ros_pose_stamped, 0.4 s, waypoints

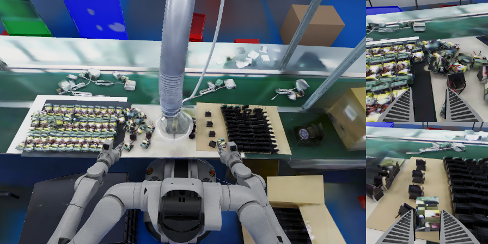R 411 -244 75, 79 12 -60, 17 -99 3, 45. L 410 381 77, 82 -3 -57, -9 -99 -7, 57. Camera -191 9 1245, 54 -1 -84, 1 -100 2
right_pose: {position: {x: 0.4106, y: -0.2445, z: 0.0749}, orientation: {x: -0.890, y: -0.081, z: -0.448, w: 0.025}}
right_gripper: {position: 0.0454}
left_pose: {position: {x: 0.4099, y: 0.3810, z: 0.0773}, orientation: {x: -0.884, y: 0.056, z: -0.464, w: 0.011}}
left_gripper: {position: 0.0570}

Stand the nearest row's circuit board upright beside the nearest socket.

right_pose: {position: {x: 0.4215, y: -0.2572, z: 0.0557}, orientation: {x: -0.906, y: 0.000, z: -0.424, w: 0.001}}
right_gripper: {position: 0.0397}
left_pose: {position: {x: 0.4228, y: 0.4208, z: 0.0683}, orientation: {x: -0.910, y: -0.041, z: -0.412, w: 0.029}}
left_gripper: {position: 0.0565}
